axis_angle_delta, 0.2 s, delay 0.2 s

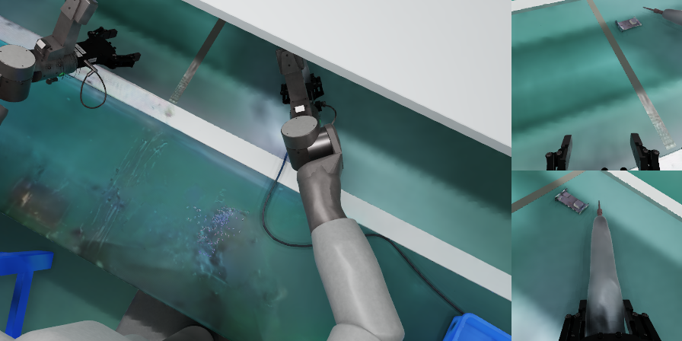R 679 34 52, 70 32 -64, 56 -80 21, 44. L 553 406 99, 73 -24 -64, -31 -95 0, 70. Camera 238 -84 1019, 21 11 -97, 47 -88 0

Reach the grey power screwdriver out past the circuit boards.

right position: -2.3 0.7 -1.8; rotation: 0.86 0.26 -0.44 13.2; gripper: 0.0
left position: 0.0 0.0 0.0; rotation: -0.27 0.79 0.54 0.1
